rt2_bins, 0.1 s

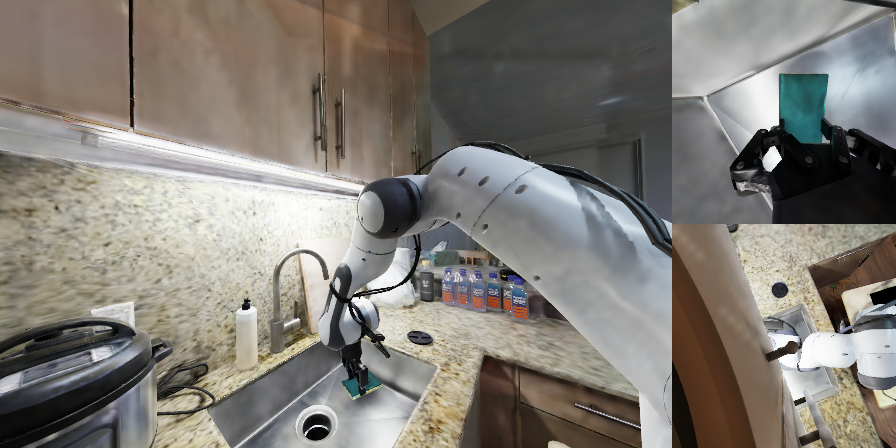R 574 -229 47, -10 -11 -99, -94 32 6, 63. Camera 111 324 587, 70 -71 1, -71 -70 -2

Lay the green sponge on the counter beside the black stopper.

0 126 128 142 128 128 126 189
